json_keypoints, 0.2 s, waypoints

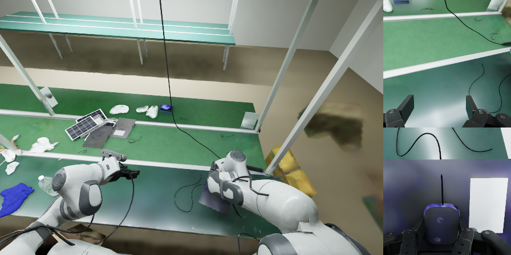R 399 -225 170, 4 6 -100, 96 -27 2, 54. L 380 247 337, 58 -35 -74, -34 -93 17, 77. Camera -53 -59 1114, 70 3 -71, 8 -100 4
{"right": {"points": [393.9, -232.6, 289.7, 363.2, -215.3, 169.3, 434.0, -235.2, 170.8]}, "left": {"points": [309.5, 288.9, 425.7, 363.1, 202.3, 345.7, 395.9, 292.5, 329.3]}}

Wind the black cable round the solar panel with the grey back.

{"right": {"points": [364.0, -254.3, 408.4, 362.9, -229.9, 289.7, 392.2, -246.4, 290.8]}, "left": {"points": [336.8, 249.1, 337.1, 376.2, 140.8, 280.7, 433.7, 208.8, 263.3]}}
